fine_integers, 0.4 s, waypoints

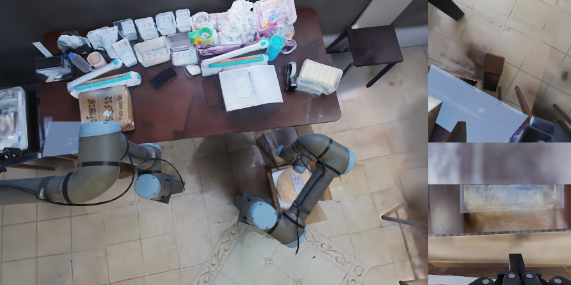R 448 -572 -399, 6 3 -100, 53 -85 0, 0. L -29 819 339, 0 -1 -100, -77 64 0, 87. Camera 81 -27 1258, 19 5 -98, 24 -97 0
44806,-57224,-39926,-30060,-8535,-999,7,-2931,81869,33854,13265,-28423,63,8748

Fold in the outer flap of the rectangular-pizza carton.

46447,-56258,-41683,-29975,-8505,-1178,4,-2950,81857,33829,13291,-28409,71,8760
